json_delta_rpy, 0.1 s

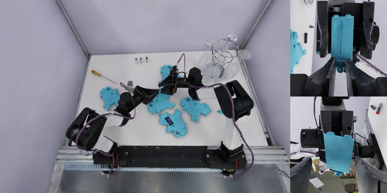R 323 34 184, 3 100 -1, -6 0 -100, 57. L 302 58 178, 72 -69 -8, 10 -1 100, 14. Camera -152 50 934, 48 8 -87, 4 -100 -6

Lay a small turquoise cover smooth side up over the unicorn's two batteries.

{"left": {"position": {"x": 0.6, "y": 0.1, "z": -0.5}, "rotation": {"roll": 0.3, "pitch": 0.1, "yaw": 0.0}, "grip": 0.00}}
